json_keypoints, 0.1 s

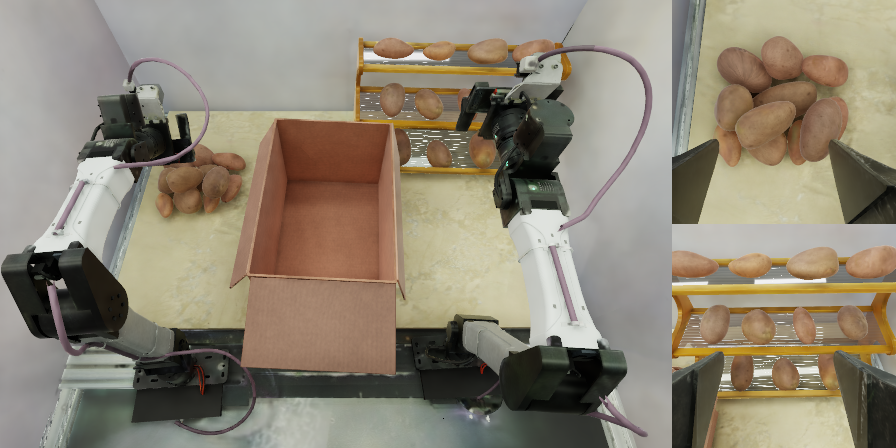R 386 -344 378, 100 -9 -2, -9 -100 0, 88. L 445 323 208, 77 3 -64, 4 -100 0, 88. Camera -122 -17 859, 48 -4 -88, -6 -100 1
{"right": {"points": [267.0, -333.4, 380.5, 391.4, -290.5, 378.4, 381.4, -398.5, 378.1]}, "left": {"points": [353.0, 319.8, 284.3, 447.6, 269.2, 207.9, 443.3, 377.5, 207.7]}}

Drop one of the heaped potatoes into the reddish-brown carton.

{"right": {"points": [267.3, -333.3, 381.3, 392.5, -292.6, 379.9, 380.6, -400.4, 379.3]}, "left": {"points": [352.4, 320.4, 284.0, 444.9, 267.7, 206.8, 443.6, 375.4, 206.8]}}
